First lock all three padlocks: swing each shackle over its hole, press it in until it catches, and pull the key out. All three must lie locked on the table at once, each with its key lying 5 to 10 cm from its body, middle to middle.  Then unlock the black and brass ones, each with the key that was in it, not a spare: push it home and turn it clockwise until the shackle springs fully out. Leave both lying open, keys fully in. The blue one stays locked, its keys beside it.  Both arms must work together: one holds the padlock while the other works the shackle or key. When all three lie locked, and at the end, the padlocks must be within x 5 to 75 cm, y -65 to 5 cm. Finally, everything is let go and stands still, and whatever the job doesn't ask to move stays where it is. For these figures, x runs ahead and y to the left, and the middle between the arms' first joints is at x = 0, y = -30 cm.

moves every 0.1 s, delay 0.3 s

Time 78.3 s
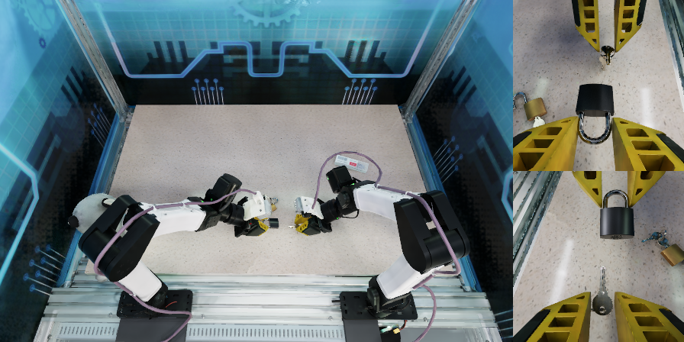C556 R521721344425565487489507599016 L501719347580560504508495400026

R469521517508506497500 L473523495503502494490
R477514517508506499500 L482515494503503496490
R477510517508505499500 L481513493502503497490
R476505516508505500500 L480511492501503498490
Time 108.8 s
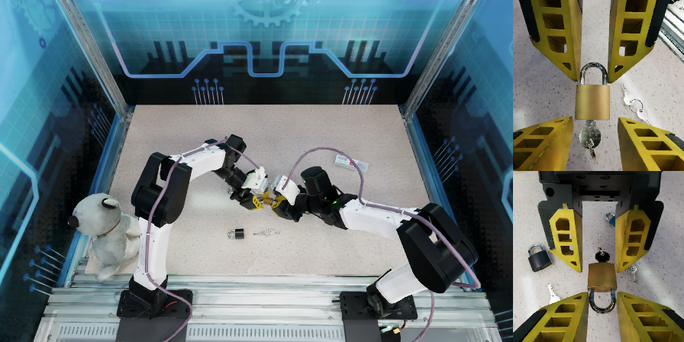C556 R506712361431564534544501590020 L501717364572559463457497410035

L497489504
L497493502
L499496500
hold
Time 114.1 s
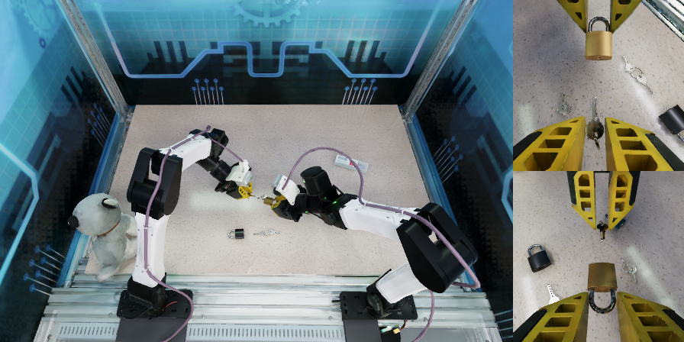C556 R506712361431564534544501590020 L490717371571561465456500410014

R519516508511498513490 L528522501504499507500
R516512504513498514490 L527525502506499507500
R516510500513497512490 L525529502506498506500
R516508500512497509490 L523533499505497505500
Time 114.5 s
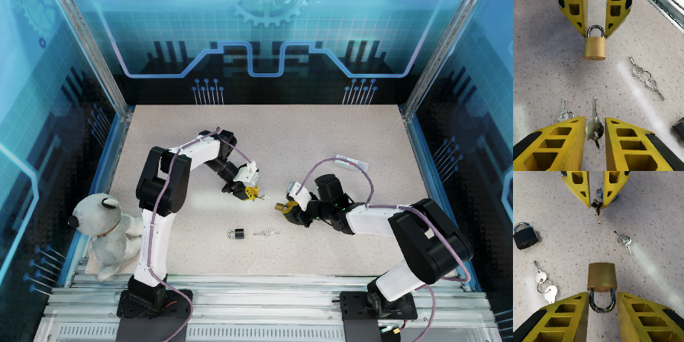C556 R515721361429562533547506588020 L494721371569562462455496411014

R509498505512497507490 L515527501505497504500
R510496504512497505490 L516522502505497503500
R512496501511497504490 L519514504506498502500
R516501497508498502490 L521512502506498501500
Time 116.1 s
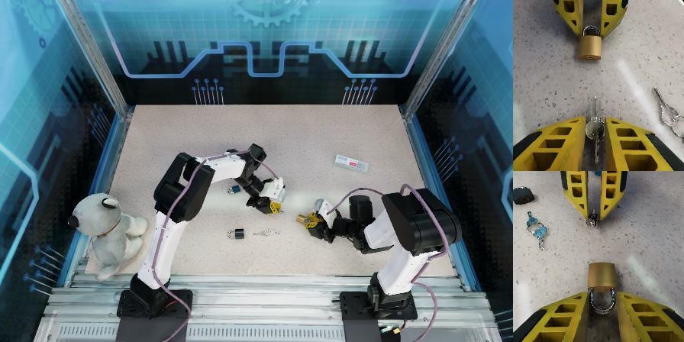C556 R532732355422550538546503589020 L513732364566566463455494411014

R502501499 L503506506505499501500
R501501499 L503506505505499501500
L502505503504499501500
L500504502503500501500
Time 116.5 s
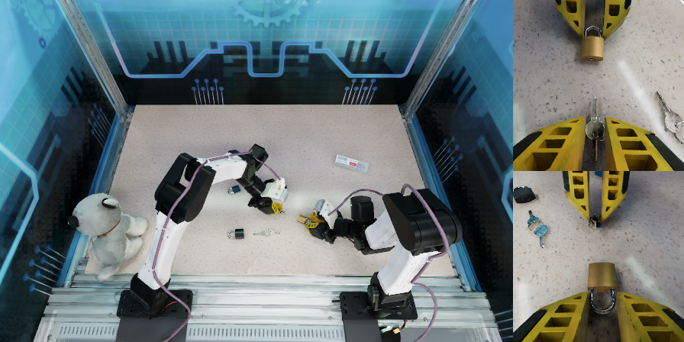C556 R533732354422549538545503589020 L514732364566566464456495410014

L499504502
L498504501
L498504501
L497503501
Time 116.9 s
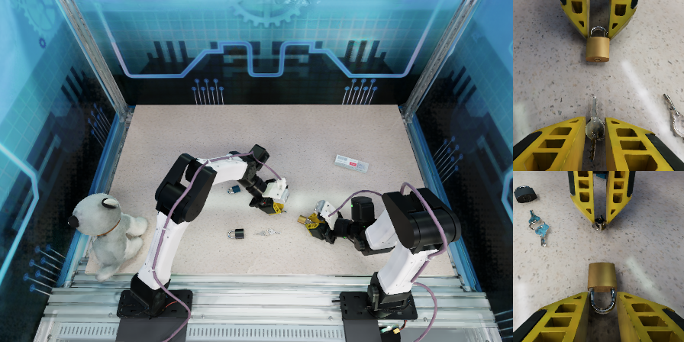C556 R533732354421548539545501589020 L515732364567566465456497410014

R502499499 L499498500
R504498499 L500493499
R507497497 L504492497
R509496495 L509491496
R509497493 L512493495
R506497492 L512495495
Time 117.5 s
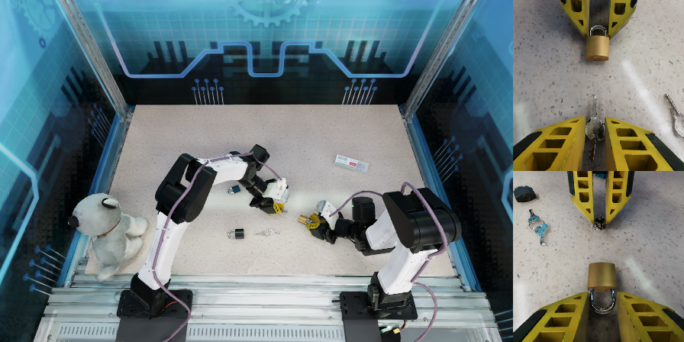C556 R534732354422548539545501589020 L515732365567566466456497410014

R504499492498497500490 L511496497
R502499492498497500490 L507497499
R503500493 L506499499
R503500494 L507500499
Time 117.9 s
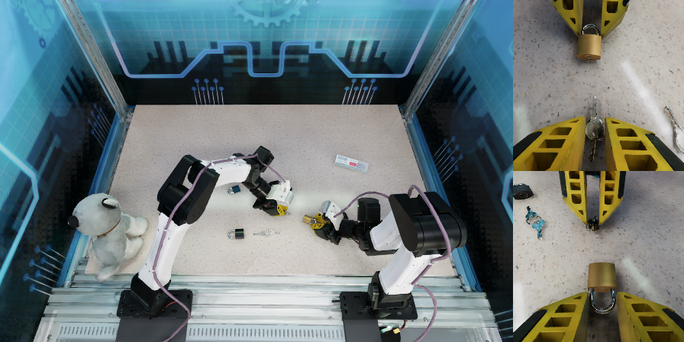C556 R537732354422548541546500589020 L518732363566566465455498411014

R503501494 L507502497
R502501494 L506502498
R500501494497499501490 L504503498
R499501494497499501490 L501503499
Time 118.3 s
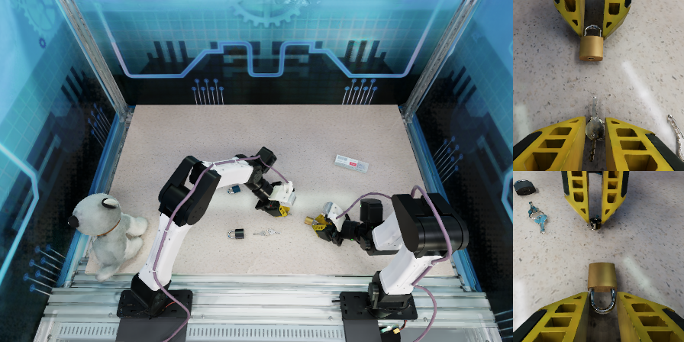C556 R538732353422548540546500589020 L520732362566567466456498410014

R498501494496499501490 L500503499
R498501494497499501490 L500502499
R499501495497499501490 L500502499
R499501495497499500490 L500502499
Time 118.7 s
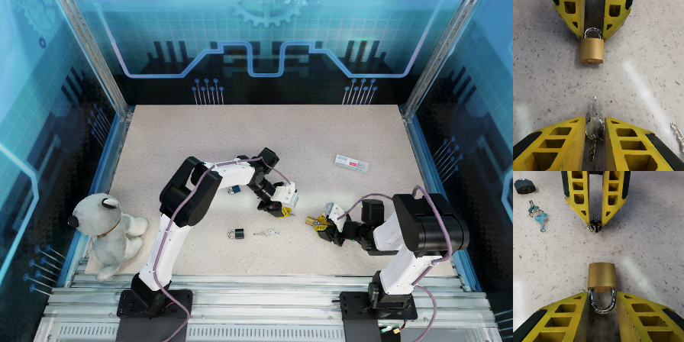C556 R539732353422548540546499589020 L521732362566567466456499410014

R499501496 L500502499
R500501498 L500502499
L500502499
L499502499
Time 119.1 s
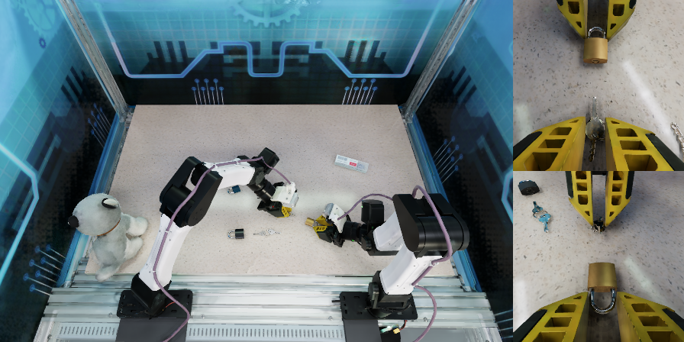C556 R539732352421548539545501589020 L521732362566567466456498410014

L500502499
L499502499
L500502499
L496491501
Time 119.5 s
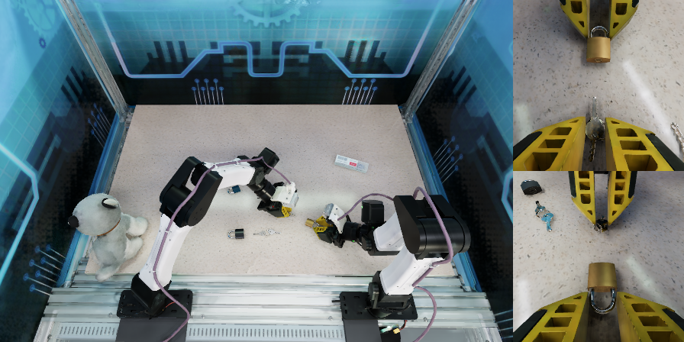C556 R539732351421548538544501590020 L521732362566567466456498410014

L492480503
L485470507
L477461511
L476461511
L477461513
L483461513502500495500
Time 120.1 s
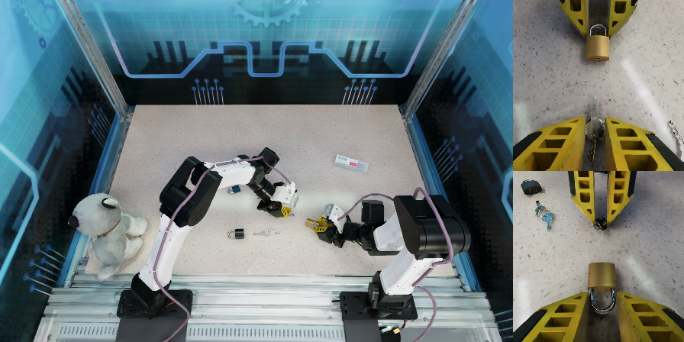C556 R539732351421548538544501590020 L520732361564568466456497410014

L490460511503501494500
L493459511504501493500
L494459512504501492500
L494458512504500491500
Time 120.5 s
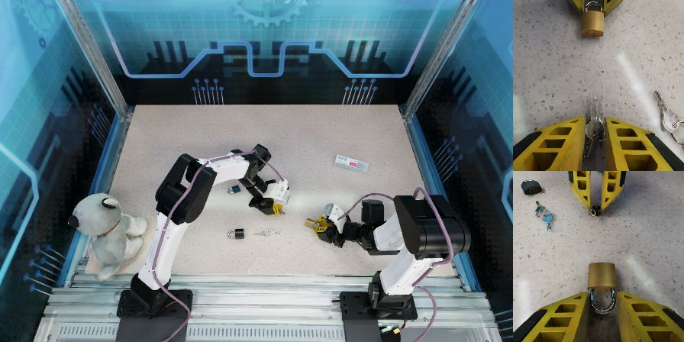C556 R539732351421548538544502590020 L513732363561571464457492410014

L495458512504500491500
L498458511504500491500
L501458509504501491500
L502458508503501491500
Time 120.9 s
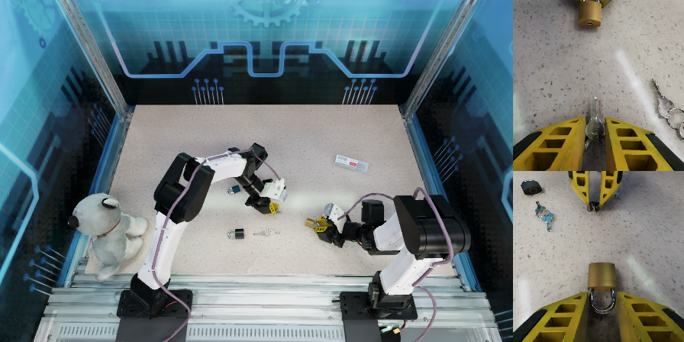C556 R539732351421548538544502590020 L510732364560572464457492410014

L503458508503500491500
L503458509504500491500
L504462508503500491500
L505470504502500492500
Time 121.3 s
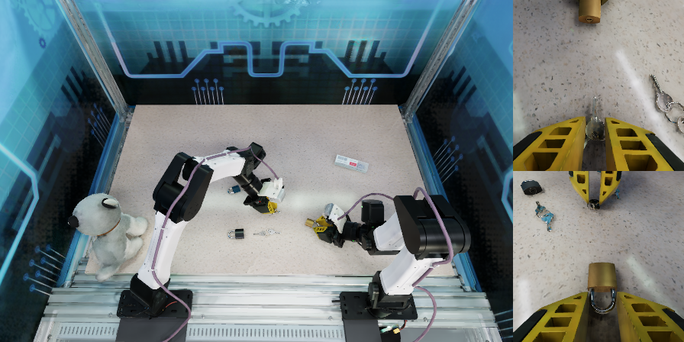C556 R539732351421548538544502590020 L509732365560572464456492410014

L504483500500501494500
L502496496498501498500
L501503496
L501504498
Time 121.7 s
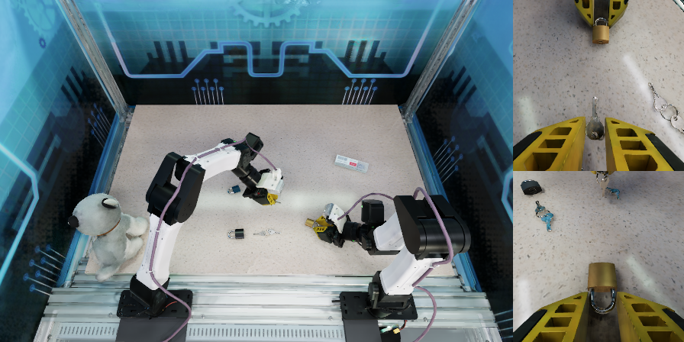C556 R539732351421548538544502590020 L510722368565569468457499410014

L501504500
L501504500
L501504500
L501504500
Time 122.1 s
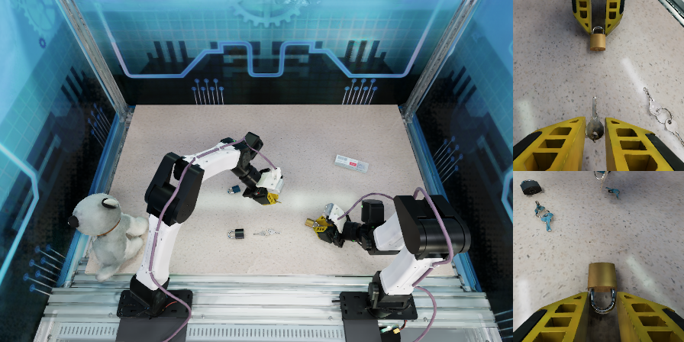C556 R539732351421549538544502590020 L510721367565568467456498410014

L501504500
L501504500
L500504500
L500504501
L500504501
L500504501
L500504500
L499504500
L499504500
L499503500
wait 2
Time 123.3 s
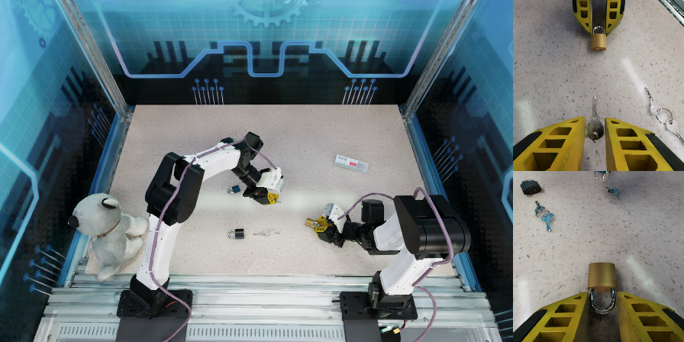C556 R539732351421549538544502590020 L510721367565568466456498410014

hold
L498510501
L496520502
L502523499
L508523495
L514520491
L518517490
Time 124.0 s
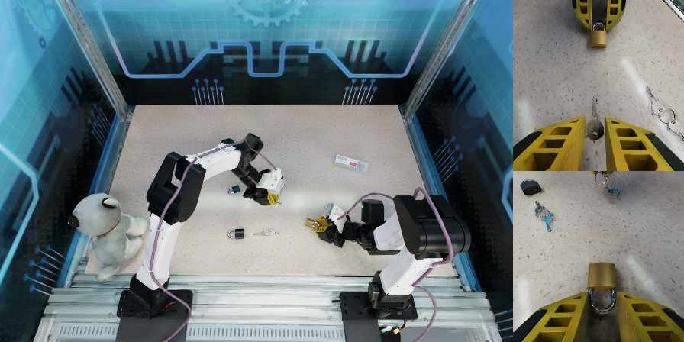C556 R539732351421549538544502590020 L510723367565568466456497410014

L516514491
L514514491
L511513493
L510513493
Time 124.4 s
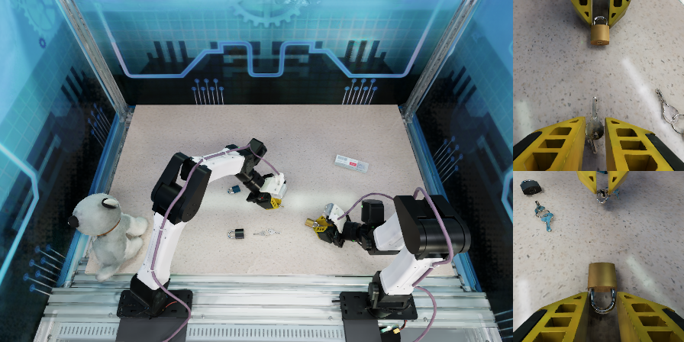C556 R539732351421549538544502590020 L513728366565568466456498410014

L507511494
L506511494
L505511495
L506512494
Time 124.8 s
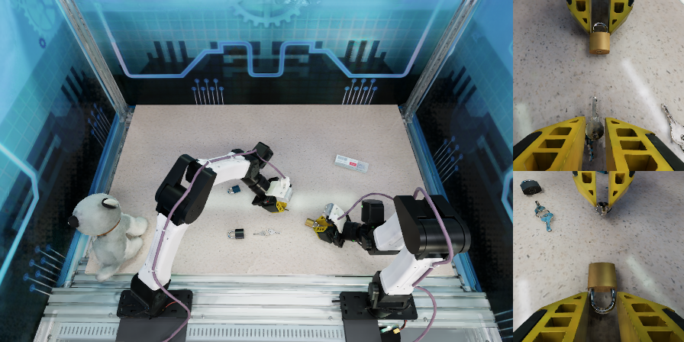C556 R539732351421549538544502590020 L517729364566567466456498410014

L507512493
L507512492
L505511494
L502510496
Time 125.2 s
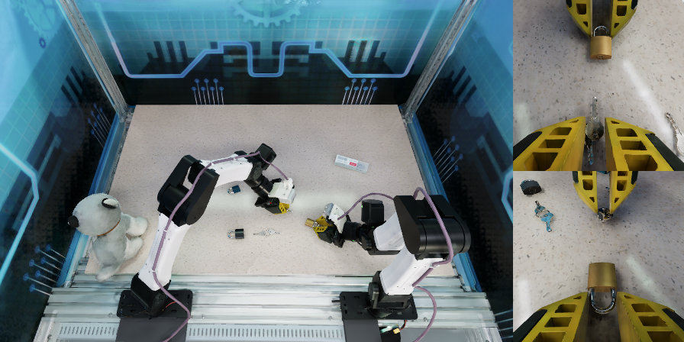C556 R539732351421549538544502590020 L519730363566567466456498410014

L500510497
L499509497
L499509497
L498509497
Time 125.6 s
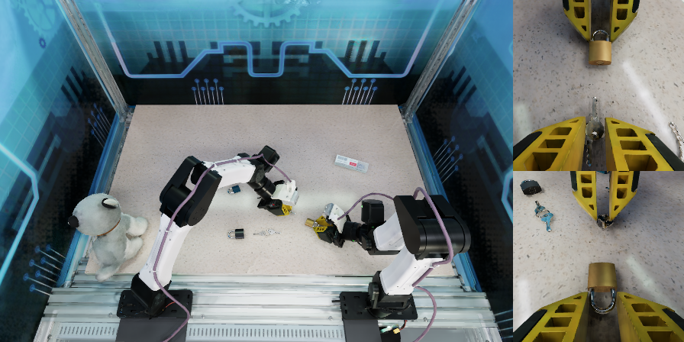C556 R539732351421549538544502590020 L521731362566567466456498410014

L498508496
L497508496
L497507496
L496507496
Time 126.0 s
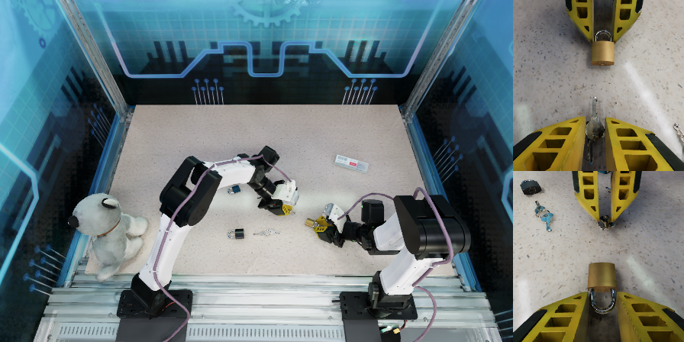C556 R539732351421549538544502590020 L522731363567567467457499410014

L496507495
L496507495
L496507495
L496507496
